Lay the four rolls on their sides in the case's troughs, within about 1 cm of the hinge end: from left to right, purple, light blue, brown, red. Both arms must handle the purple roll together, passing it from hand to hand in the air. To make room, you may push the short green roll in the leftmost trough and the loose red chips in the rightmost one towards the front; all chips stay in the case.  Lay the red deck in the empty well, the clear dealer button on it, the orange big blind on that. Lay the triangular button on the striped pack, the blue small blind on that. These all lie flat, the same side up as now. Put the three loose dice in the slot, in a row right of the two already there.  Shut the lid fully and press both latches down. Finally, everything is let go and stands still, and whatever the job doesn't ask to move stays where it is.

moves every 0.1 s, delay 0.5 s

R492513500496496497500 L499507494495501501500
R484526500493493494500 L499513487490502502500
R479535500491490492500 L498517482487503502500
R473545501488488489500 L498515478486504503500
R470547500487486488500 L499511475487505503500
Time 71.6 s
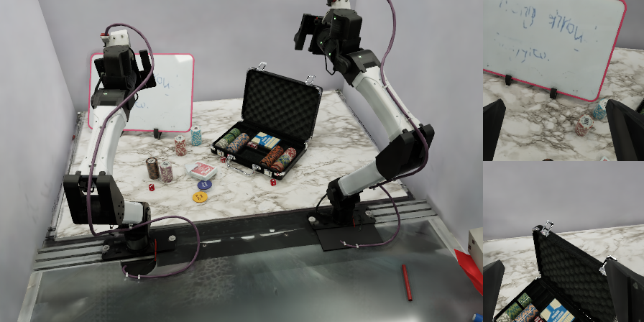C539 R550616543479497598596517521086 L423636518485509598598487516086

R470545500488486489500 L500508475488505503500
R470546499488486488500 L501510474487506503500
R471547498488486488500 L501512474486506503500
R472543498489486489500 L501511475487506503500
R472544498489486489500 L502513475486506503500
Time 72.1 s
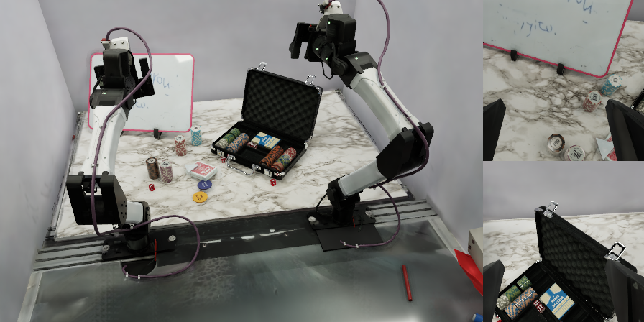C539 R546625543473506596596513526086 L421644514485523596598491517086

R472544497489485489500 L502514475486506504500
R472543497489485489500 L502513476486506504500
R472542495489485490500 L501507483491505503500
R473541496490486490500 L501500489495504502500
R474541495490486490500 L502494494499503501500
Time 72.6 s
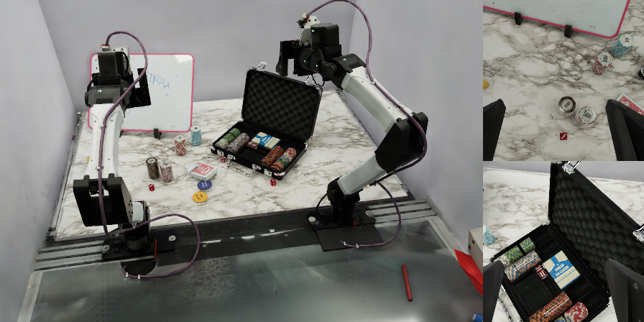C539 R536641543461525589592506539086 L420650506488540591599496515086

R481531495493489492500 L503491497
R484525495494490494500 L502489498503502500500
R486520495495491495500 L502490499503502500500
R485520496495492495500 L501491500503502500500
R486520496495492495500 L501494500
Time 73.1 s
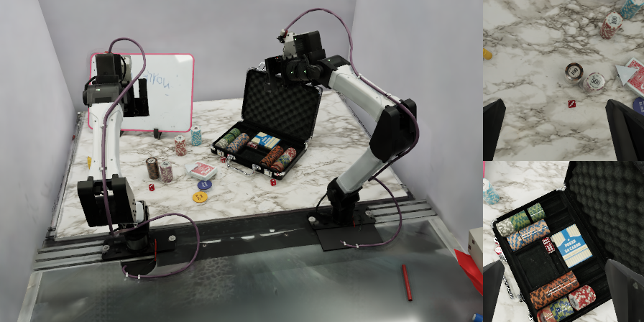C539 R527657544453543577586502551086 L420656499491553584599500511086

R487517496496493496500 L500497500
R490512496497494497500
R490511496498494497500
R490511496497494497500
R490511496497494497500
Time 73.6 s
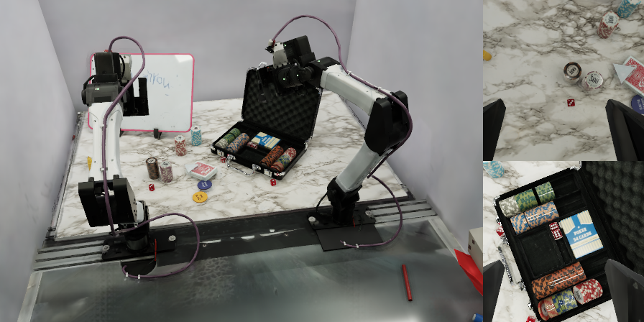C539 R522666543450552569581500559086 L421654499492552585600500509086

R491510496498495498500
R493505496499496499500
R494502496500496499500
R495501497500496499500
R495501497500497499500
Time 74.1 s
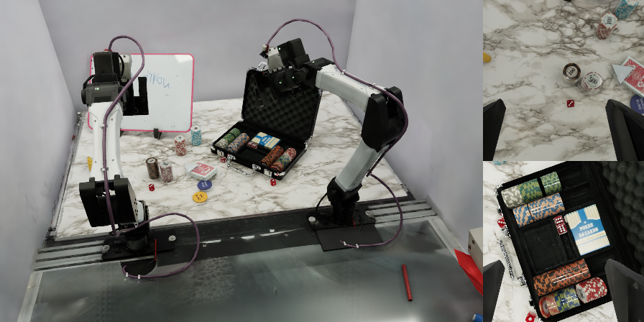C539 R520670543449557565579500562086 L421654499493551585600500508086

R495501497500497499500
R495501497
R496501497
R498500499
hold
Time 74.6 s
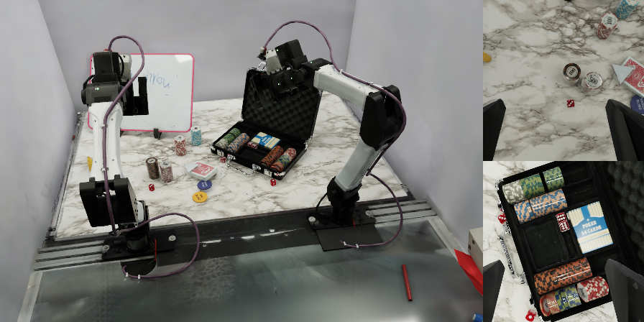C539 R519672543449559563578500563086 L421654499493551585600500509086

hold
hold
R508511502500498500460 L504511503498495499475
R517523504499495500460 L508522506496490498475
R523532506499494499460 L510530509494487498483
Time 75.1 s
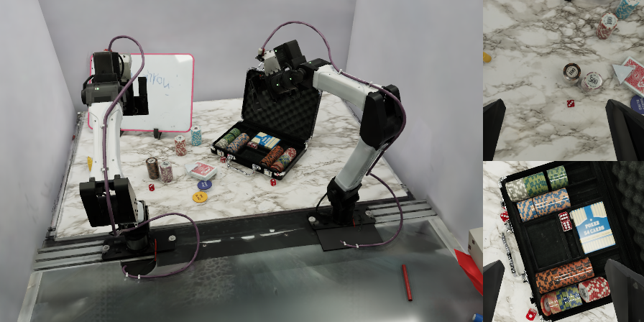C539 R518672542448559562576499565086 L421654499493551585600500509086

R528532509500493500460 L506538510492482497500
R524526510503491502460 L499538510493476497500
R520521509504490503473 L498537511494476497500
R520522509505490502495 L500539511494476497500
R519523509505489502500 L501538511495476497500
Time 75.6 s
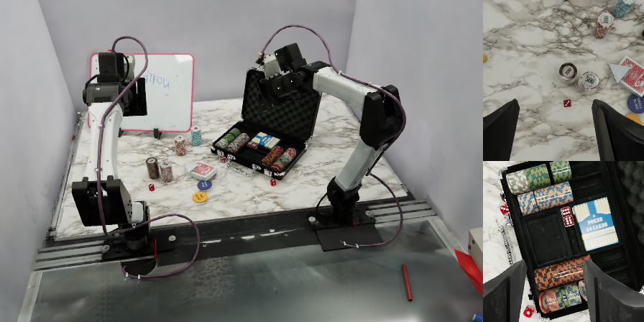C539 R520678541447562558574500568046 L424656499494553585600500508062

R519524509505489502500 L501536511495477497500
R520527510504489502500 L502536510495477497500
R520531510503489501500 L502536509496477498500
R520531509502489501500 L503536507496478498500
R521533508502489501500 L504539506495478499500
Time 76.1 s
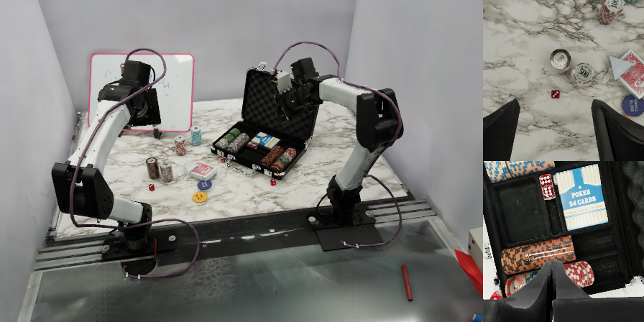C539 R531692544445566551569502572000 L429669503482562576597498524061

R521532508502488501500 L503539506495478499500
R520531507503489501500 L503538505495479499500
R513521504503491501500 L503540504494479500500
R505509501503493502500 L503539503495480500500
R499500500504495503500 L502536502495481501500
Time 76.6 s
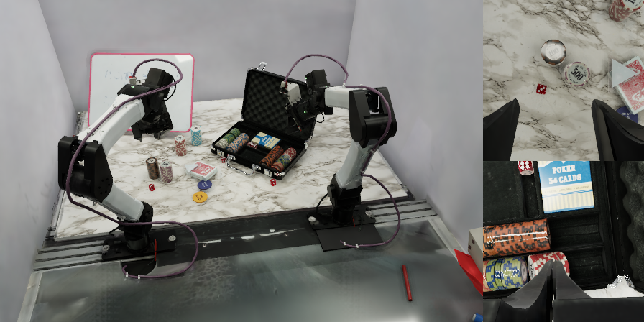C539 R541704547441567545562502578000 L433681507471570566590497543061

R498498500503497503500 L498526499496485502500
R499499500502498503500 L497521498497487503500
L496517497498488503500
L497517497497489504500
L496515497497491504500
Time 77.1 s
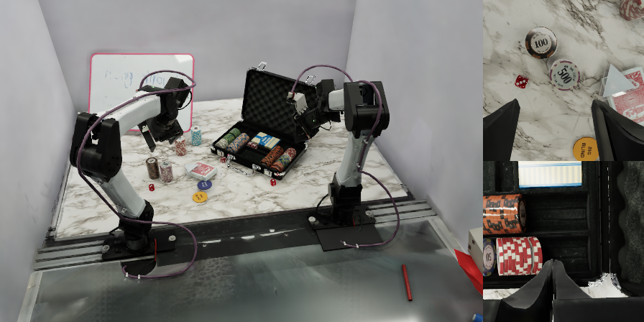C539 R547714549438567540555502584000 L437694511463576553579497561061

L496512497497492504500
L495509497498493504500
L496508497498493504500
L496508497498493504500
L497507497498494504500
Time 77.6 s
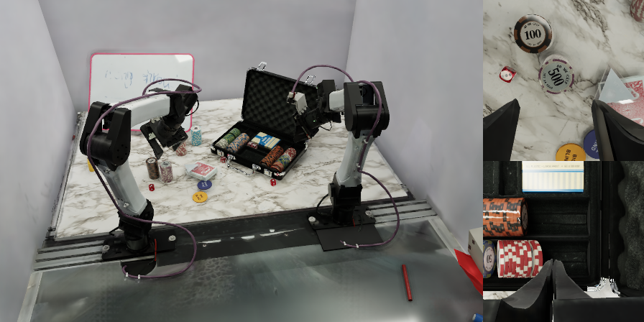C539 R547713549435565539553501585000 L439702513459580545571497570061

L496504496498496505500
L495502495499497505500
L494500494499498505500
L494499494499498505500
L494499494499498505500
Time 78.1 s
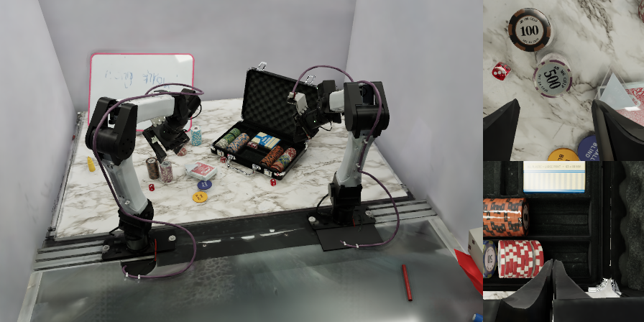C539 R547713549434565539552501585000 L440706514457581540566498575061

L494499494499498505500
L493499494499498505500
L493500495499499505500
L495500497499499504500
L497500498
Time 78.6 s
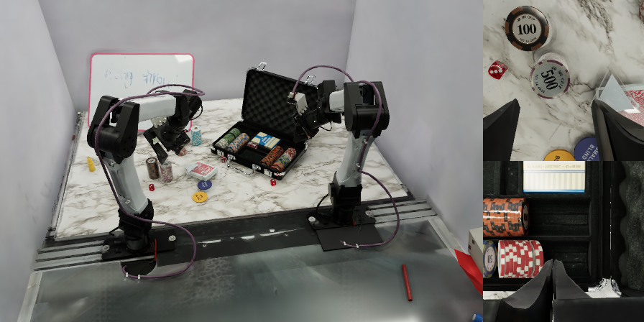C539 R547713549434565539552501585000 L441707514457581539565498576061

L498501499
hold
hold
hold
R500508501 L497511504
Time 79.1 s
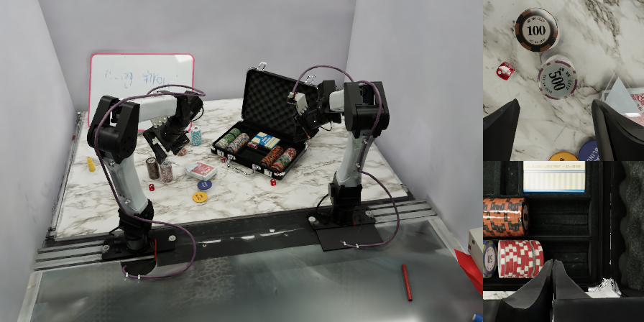C539 R547713549434565539552501585000 L439707513453580539564500577061

R500516502 L494521508
R500522503 L493531507
R499525504 L493539505
R497521502 L496539503
R494516500 L499535504
R491508496 L500531504
R490505493 L500528503
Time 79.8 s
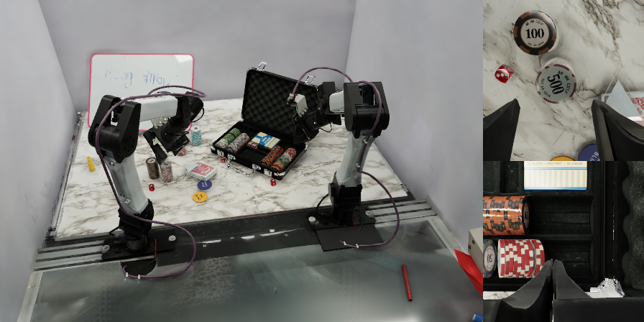C539 R547715548435565539552501585000 L439709514452579538564501577061

R487502489 L499521502
R487499488 L499513502
R490498493 L499508501
R494499498 L498506499
R497500502 L497507498
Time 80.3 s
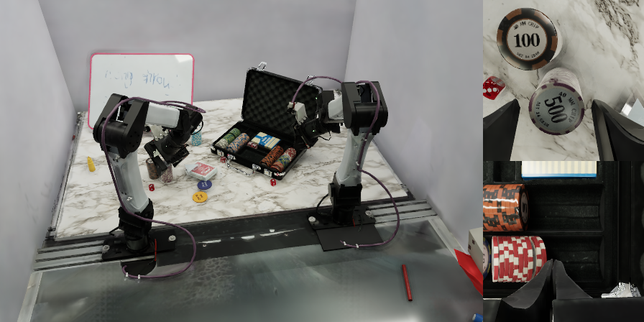C539 R546722546435565539553502585000 L437721514451579537564503577061

R498501502 L497507497
R501494508 L497506497
R504487513 L499504497
R501476518 L501502498
R497467522 L502501499
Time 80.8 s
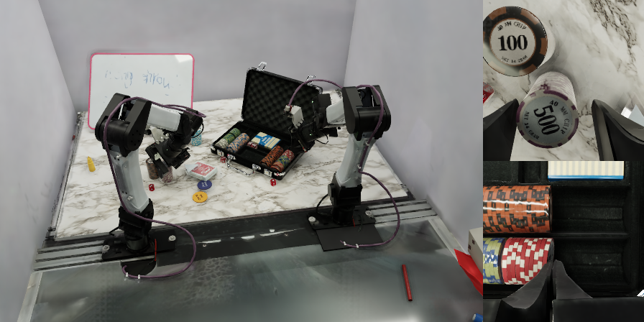C539 R543722542434564539552502585000 L438723515452579539564501577061

R485475524
R475487524496500498500
R471499519494500498500
R468502520495501498500
R469500525497502499500
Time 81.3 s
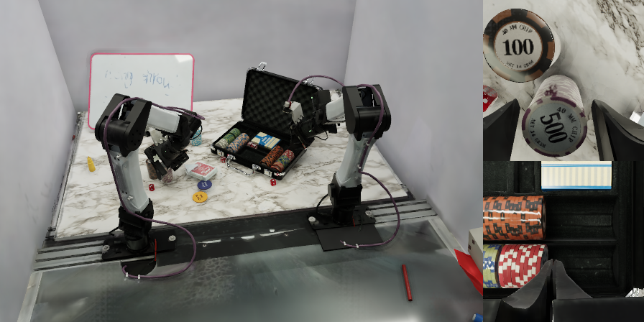C539 R543718546434563541553500585000 L437725515452579538564502577061

R466498531499503499500
R475496527
R474496528501503500500
R472495530502503500500
R464494536
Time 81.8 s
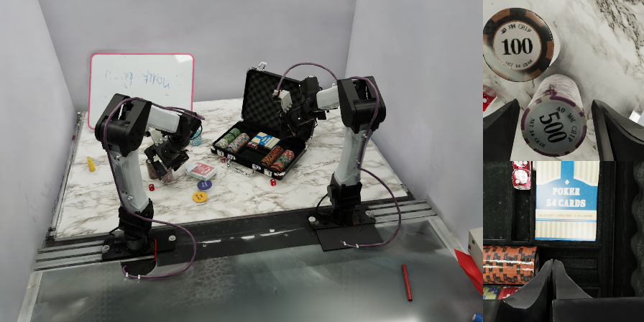C539 R533713553434565538551501586000 L437725515452579538564502577061

R471496528
R472496527
R472496529
R464495535
R460500534
